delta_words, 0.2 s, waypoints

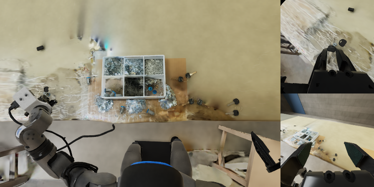R 276 458 13, -39 27 88, 92 1 40, 82. L -406 653 126, -45 71 54, 77 0 64, 21. Camera 701, -6 97 21, 100 6 0

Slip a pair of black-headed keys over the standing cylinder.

L right 1 down 9 away 2 tipaway 0 close 21
